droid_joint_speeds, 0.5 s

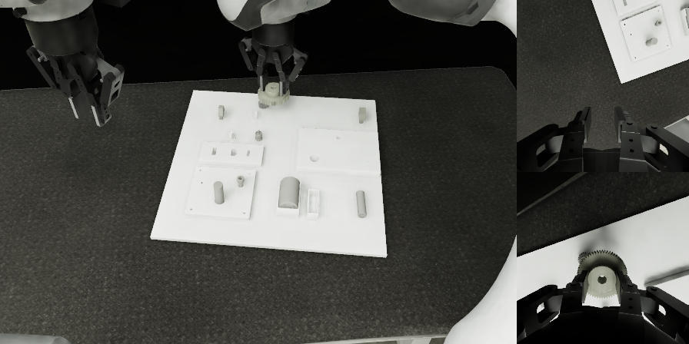R joints 3 42 14 -90 -13 129 8, 675 -71 80, -1 -1 -100, -51 -86 1, 31. L joints 4 -20 -10 -144 -4 125 -18, 420 200 257, 0 0 -100, -51 -86 0, 27. Camera -124 14 706, 67 -4 -74, -8 -100 -1

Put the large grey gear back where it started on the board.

[-0.16, -0.02, -0.02, -0.02, 0.02, 0.00, -0.19, 1.00, 0.00, 0.00, 0.00, 0.00, 0.00, 0.00, 0.00, 0.68]
